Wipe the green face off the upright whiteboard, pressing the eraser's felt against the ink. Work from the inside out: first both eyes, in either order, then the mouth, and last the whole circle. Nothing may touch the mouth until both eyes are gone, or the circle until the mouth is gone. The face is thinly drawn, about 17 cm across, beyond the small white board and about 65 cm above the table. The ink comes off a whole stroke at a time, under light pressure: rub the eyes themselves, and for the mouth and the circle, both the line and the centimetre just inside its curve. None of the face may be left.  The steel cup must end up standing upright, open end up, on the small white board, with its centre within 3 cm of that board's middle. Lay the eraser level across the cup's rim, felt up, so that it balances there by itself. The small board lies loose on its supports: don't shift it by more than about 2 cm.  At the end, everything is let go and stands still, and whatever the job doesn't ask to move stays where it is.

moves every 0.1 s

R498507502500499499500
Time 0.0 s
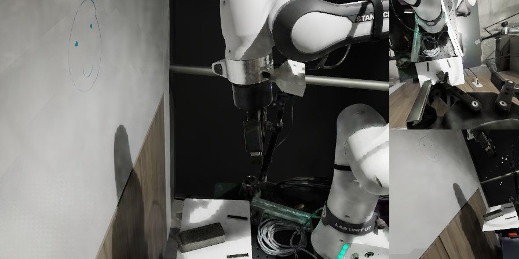C536 R531639418516597481479485403088e639575431

R497513504501497498500
R493530510502494496500
R489544516503490494500
R484561521504486491500
R482573524504484489500
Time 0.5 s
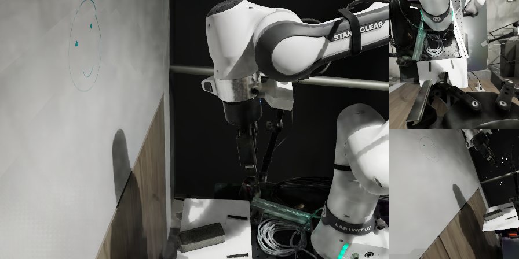C536 R528652422522596486486489402088e631571432

R480579526504483487500
R479582526504482486500
R478582527504482486500
R477582527503481486500
R476580527503481486500
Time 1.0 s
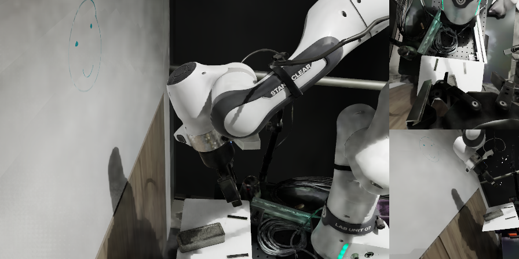C536 R522682431538592498506496400088e602563433

R474578528503481486500
R472576527503483487500
R472575526503485488500
R477568521502489491500
R481561516501492494500
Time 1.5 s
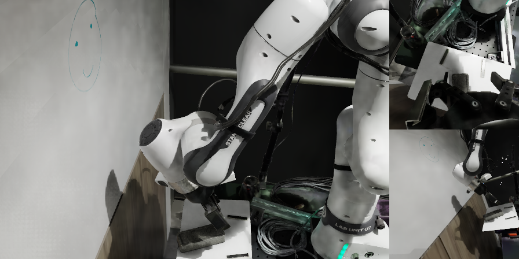C536 R516709439550586511524498403088e569566435

R486545511500495496500
R489531508500497498500
R491516507
R492505507
R494500507
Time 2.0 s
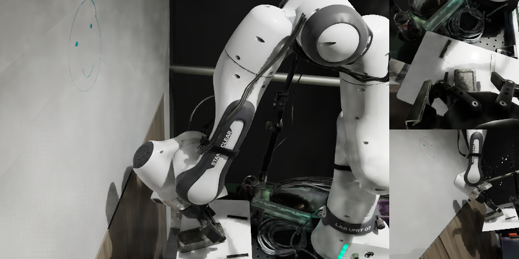C536 R514720439553584512526497403088e556572435

R495498506
R496498506
R496498506
R497498505
R498498504
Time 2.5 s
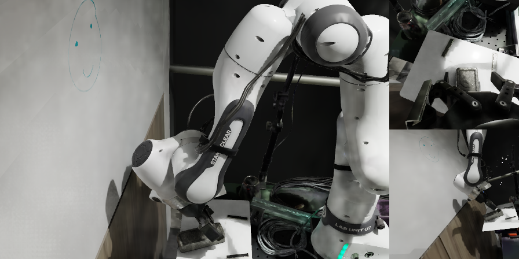C536 R513720441552585512526498404088e556572435

R499499502
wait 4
R501502499
R500505499
R500506499
R500508499
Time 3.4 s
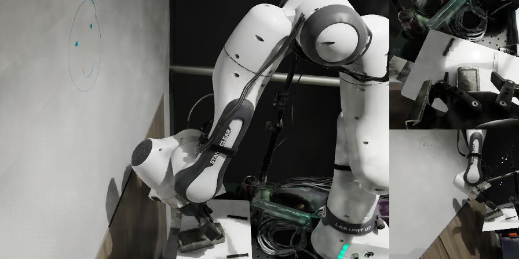C536 R513720441551585512527498404088e556572436

R501511499
R501511499
R501512499
R501513499
R501511499
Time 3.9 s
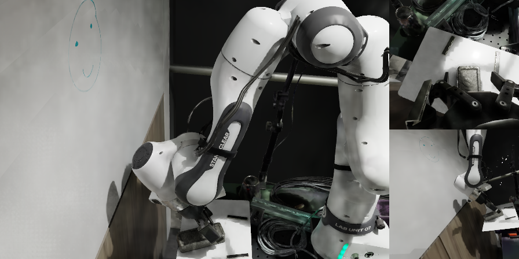C536 R513722441551585512527497404088e554573436

R501512499
R500512500
R500510500
R500508500
R500506500
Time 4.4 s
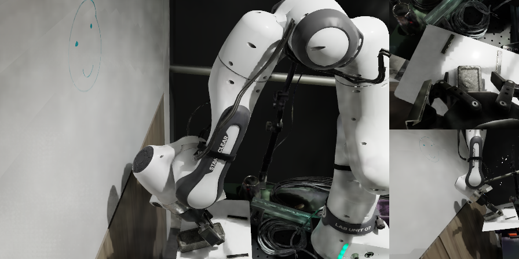C536 R513724441551585512528497404088e552574436

R499505500
R499504500
R499503500
hold
hold
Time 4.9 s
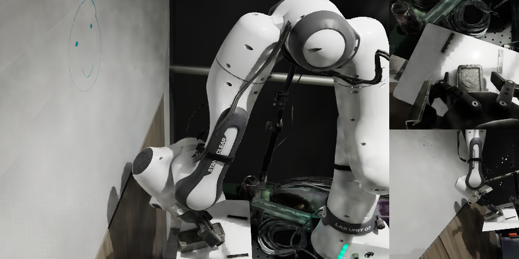C536 R513726441552585512527497404088e551574436

hold
hold
hold
hold
R501499499500500500460
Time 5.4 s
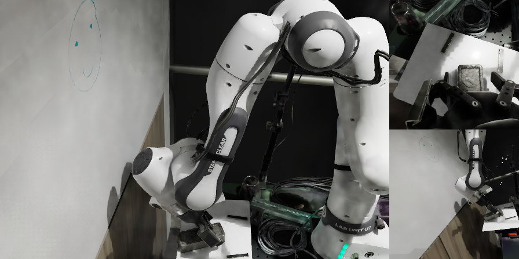C536 R513726441552585512527498404086e551575436

R501499499500500500460
R501499499500500500460
R501499499500500500460
R501499499500500500460
R501499499500500500460
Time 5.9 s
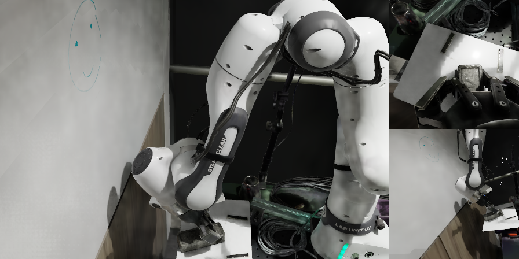C536 R513726441552585512527498404050e551575436

R501499499500500500460
R501499499500500500460
R501499499500500500460
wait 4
R501493500
R501486500
R498476500500500503490
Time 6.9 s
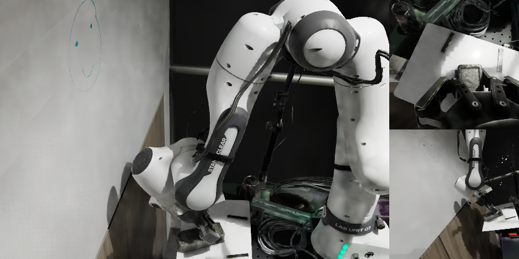C536 R512725441551585513527498404050e553574436

R496468500499501506490
R492451500498502512490
R489437500497504518490
R486423499496505524490
R484415500495506528490
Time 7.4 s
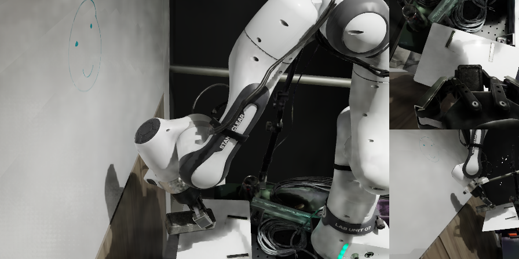C536 R504708440536593510523502403050e569567435

R483412501495505531490
R483413502495504532490
R483415502495504533490
R483417503496503533490
R482418503497503533490
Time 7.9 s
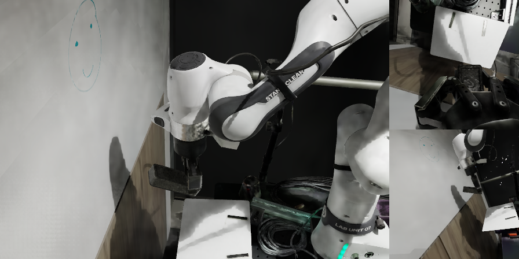C536 R494676440497600505515505401050e605563434

R481419503498503532490
R480419502498504532490
R479420502497505532490
R479420502496505531490
R479420503496505531490
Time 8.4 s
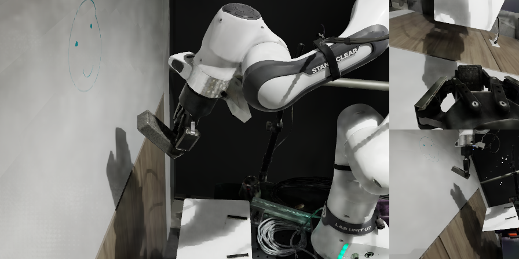C536 R484645439458591503507507400050e628569432

R479420503496505531490
R478420503497505531490
R478420503497505531490
R477421503498506530490
R476421503499506530490
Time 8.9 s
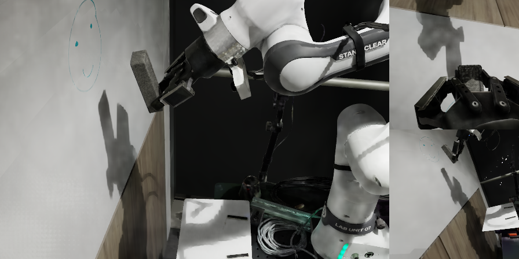C536 R475613438426567503499503400050e639575431

R475421503500506529490
R473421505501506529490
R471420507501507529490
R471425508501507526490
R470432508501507523490
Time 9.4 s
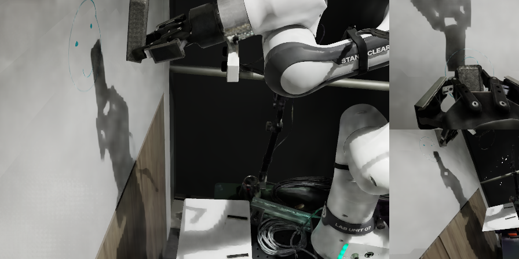C536 R468584437406534508492501400050e638575426

R471448508502506518490
R472459509501505513490
R474475510501503508490
R475485511500502504490
R479492510
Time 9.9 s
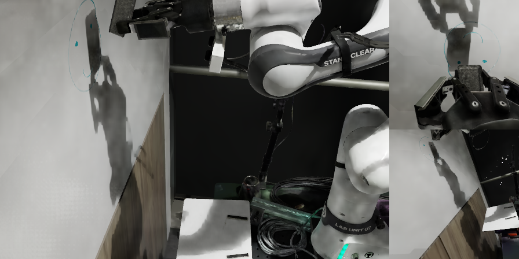C536 R462573437403520511489500401050e632572421

R483494509
R487495509
R490495508
R491495508
R491496508
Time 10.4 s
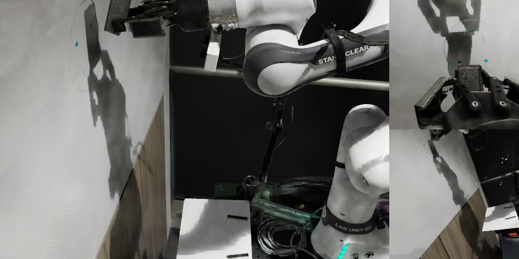C536 R460572438403519511489499401050e630571422

R492497507
R493498505
R496499503
R498499501
hold
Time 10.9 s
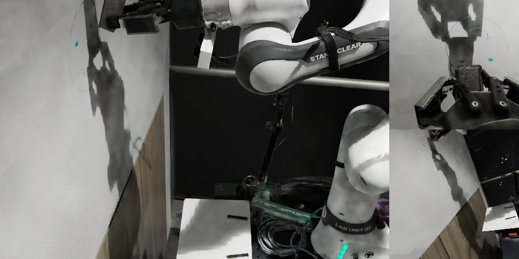C536 R458572439403519512487499401050e627569421

R502500499
R502500499
R502501500
R502501500
R502501500
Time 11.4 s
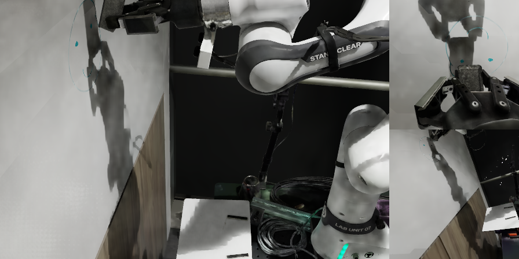C536 R458571439403519512487500401050e627569421

R502501500
R502501500
R502501500
R502501500
R502501500
R502501500
R502501500
R502501500
R502501500
R502501500
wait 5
R496501500
R493501500
R492501500
R489501500
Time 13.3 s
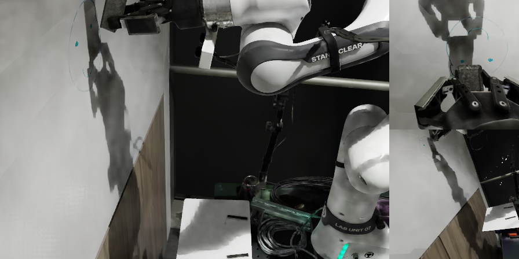C536 R458572439403519512487500401050e627570421

R486501501
R486500501
R484498501
R482496501
R482495501
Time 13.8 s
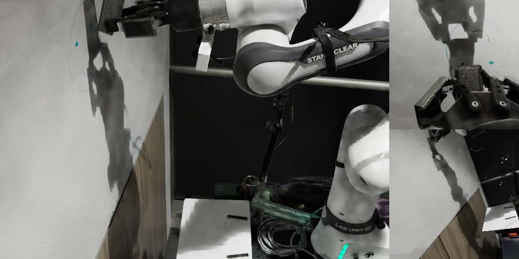C536 R456573440403520512488499401050e626569421

R482495501
R482495502
R482494502
R482494502
R482494502
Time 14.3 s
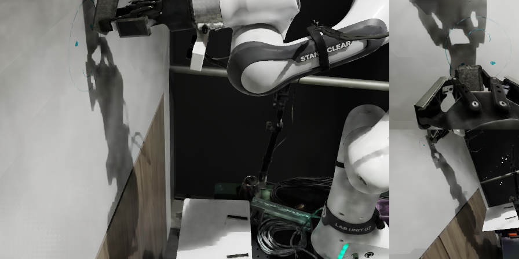C536 R454573440403520512488499401050e623568422

R482494502
R482495502
R482495502
R482495502
R482495502
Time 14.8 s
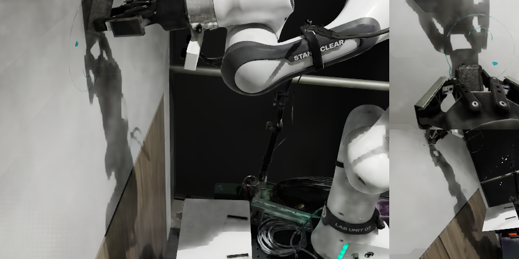C536 R451573440403520512488499401050e620567422

R484495502
R486495502
R500500500500500500490
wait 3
R499502500
R498504500
R498508500
R497510500
R497510500
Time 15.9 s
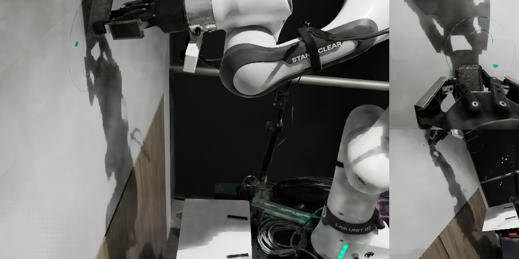C536 R451575440403521512488499401050e620567422

R496510500
R495510500
R494510499
R494508499
R494505499
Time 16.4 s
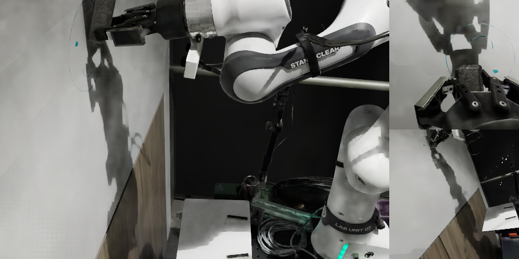C536 R451578441403521512488499401050e619566422

R494502499
R493501499
R500500500
hold
hold
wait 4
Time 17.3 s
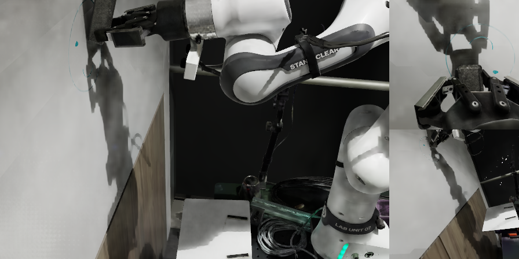C536 R451578441403520512488499401050e619566422

hold
R503500499
R507500499501501500490
R508494492
R508487486
R503485472501502499490
R498486462500503498490
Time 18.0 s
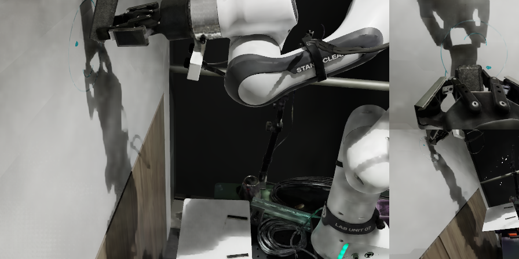C536 R453575435402518512488501401050e621568419

R494489463499504498490
R492492469498504498490
R489495484498504498490
R487496495498504498490
R487496502497503498490
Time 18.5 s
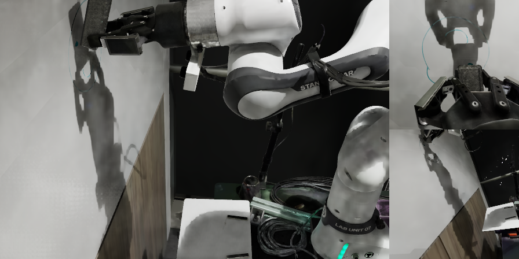C536 R451574426403518514486502401050e621570409

R488496503497502498490
R488496502497502498490
R487497500497501498490
R488497500497501498490
R490497499497501498490
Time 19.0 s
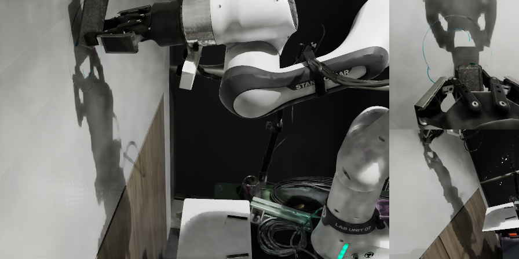C536 R450574426403519515485502401050e619570408

R491497499497501499490
R492497499497501499490
R492497499498501499490
R493498500
R494498500
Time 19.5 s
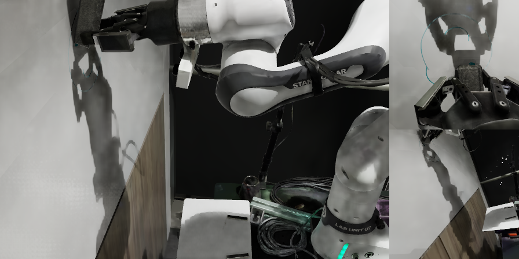C536 R449573426403520515485501401050e618570408

R497499500
R497500500
R497500500
R497502500
R499504500
R500507500
R501510500
R502512500
R503515499
R504518499
R505520499
R505516500
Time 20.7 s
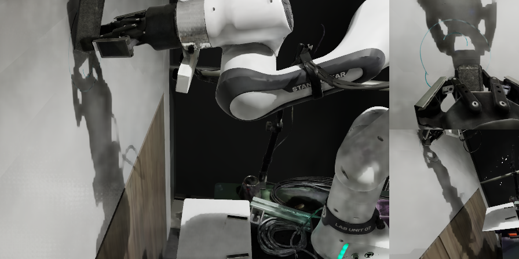C536 R448577425404522515484500401050e618570407

R506509501
R505504502
R504502502
R500500500500500500490
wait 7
R505500499500500502490
R510501498500500503490
R513493501501499503490
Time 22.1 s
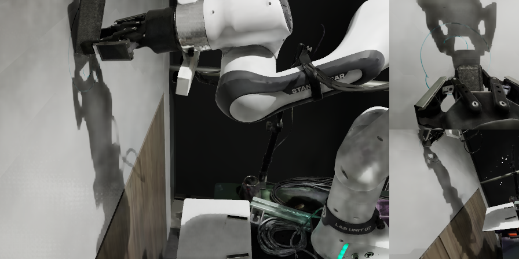C536 R448577425404522515484500401050e618570408

R516486504501499503490
R517480510
R517478516
R514484515
R511490512503498499490
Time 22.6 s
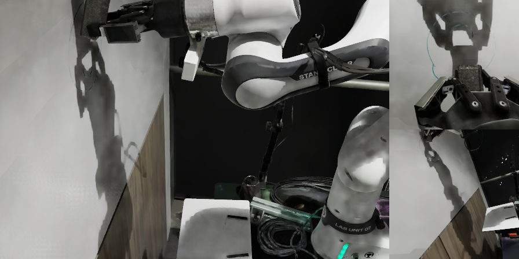C536 R452571429403519515484498401050e621570410

R508496506503498499490
R506500503503498499490
R505502501503498499490
R504503501503499499490
R504503501503499498490
R504503501503499498490
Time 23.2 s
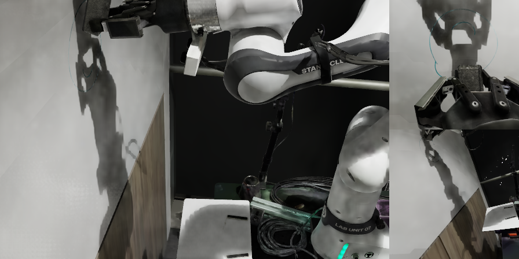C536 R452570430403519515485498401050e622570412

R504503501503499499490
R504502501
R503502500
R503503500
R502502500
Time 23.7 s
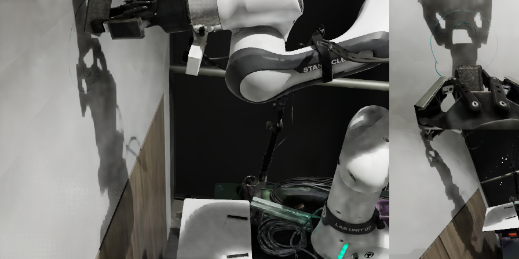C536 R453570431403520514486500401050e622570413

R502501500
R502500500
hold
hold
hold
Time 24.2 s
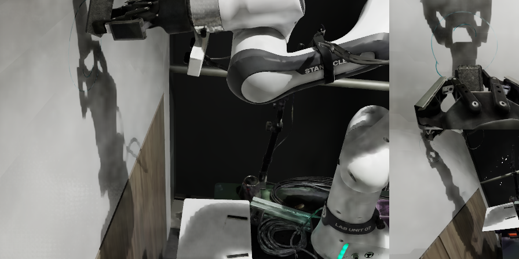C536 R453570431403520514486501401050e623570413

hold
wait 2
R499507501
R498514501
R497529502
R496540502
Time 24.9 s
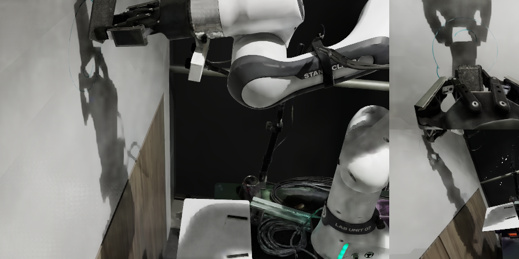C536 R454575431403520514486501401050e623570412

R495546502
R494547503
R493537503
R493526503
R490513503497501502490
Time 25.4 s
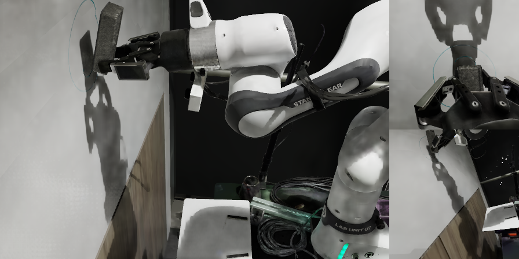C536 R453590431403521514486503401050e619569411

R488505503497501502490
R487500502497501502490
R487498502497500502490
R487496501497500502490
R487494501497500502490
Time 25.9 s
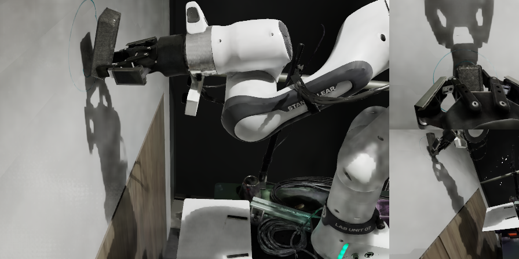C536 R451592432403521514486503401050e616568411

R488493501497500502490
R489493501498501502490
R490493501498501502490
R491493501498501502490
R492494500497500502490
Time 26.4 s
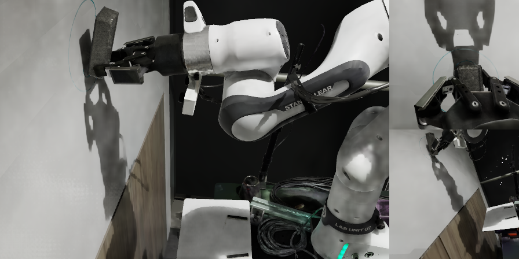C536 R450592432403521514486502401050e615568411

R492495500498500502490
R494497500
R496499500
hold
hold
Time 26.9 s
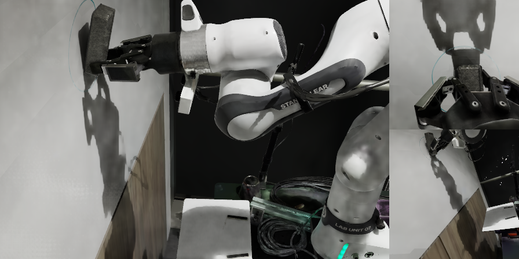C536 R449591432403519514486501401050e613567411

hold
R499507501
R500514502
R502514506
R504514510499500498490
R505508513498500492490
R506501516498500487490
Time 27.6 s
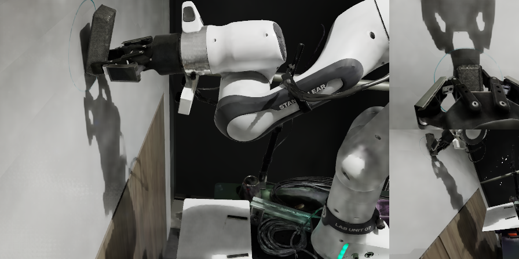C536 R449592434403520514485499401050e613567413

R505490514498499483490
R506479509498499482490
R506473506499499481490
R506470505500499481490
R507475504501498484490
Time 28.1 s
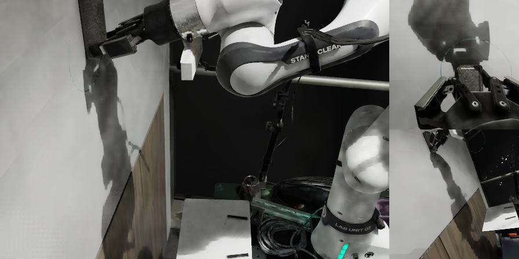C536 R449584438409540514484497401050e618567420

R506481505501498486490
R506486511501498490490
R507488516502498493490
R507498520502497495490
R506509522502497495490
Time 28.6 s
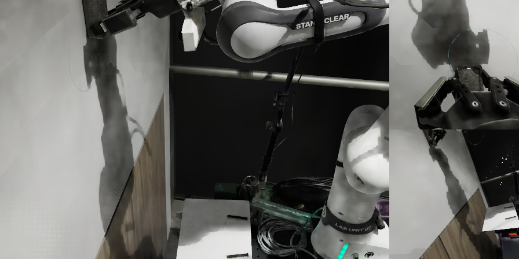C536 R450576443412546514484499401050e619566422

R505522517501497495490
R505531511501497496490
R504539507501498496490
R503543503501498497490
R503543498501497498490
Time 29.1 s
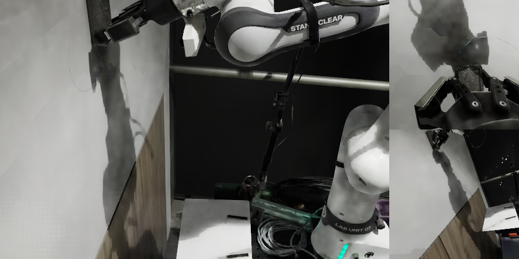C536 R450584447413548514484499401050e619566424

R503543496501497498490
R504541490501497498490
R503539485501497498490
R502535479
R501531476
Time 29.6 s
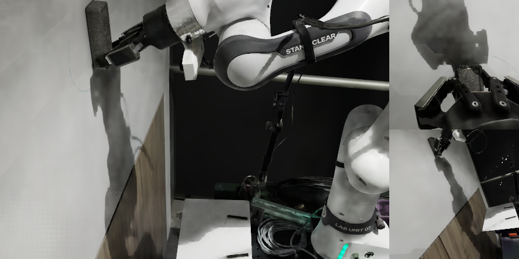C536 R450595443413549512486500401050e617566423

R500526474
R500521474
R500516473
R500512472
R499506473
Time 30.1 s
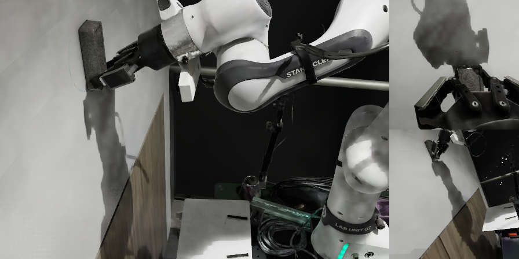C536 R448600432413549511487499401050e615566419

R499501474
R499493477
R498488479
R499483481
R499478482
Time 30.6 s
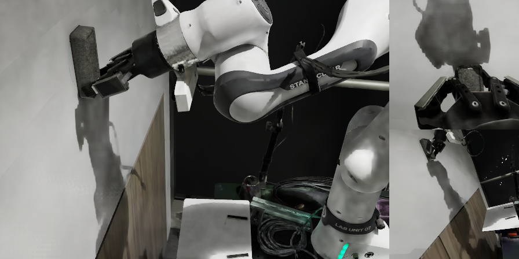C536 R446598422413548510487498401050e615566415

R501473485502501499490
R503469488502501499490
R505467495503501499490
R506467501503501498490
R507469505502502497490
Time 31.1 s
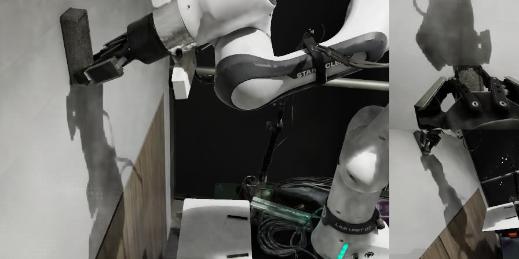C536 R446587417413548510487498401050e615567414

R506471509502502495490
R507471513502501493490
R508471516502500492490
R508472519502500491490
R507475519501499491490
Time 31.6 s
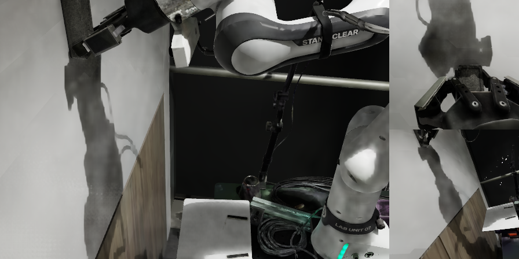C536 R447576422416552513484498401050e615567415

R506478518501498490490
R505480518500497490490
R505481518500497490490
R505481517500497491490
R505483515500497493490
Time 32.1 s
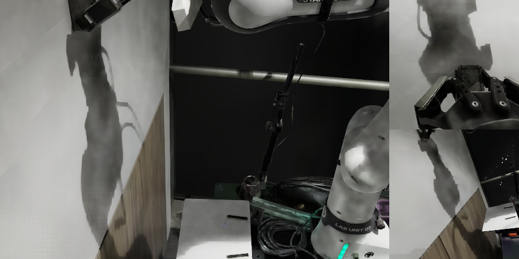C536 R448567428420559513483499401050e613565418

R504485514500497495490
R503492509500497496490
R502497506501497496490
R502501504501497497490
R502502503501497497490
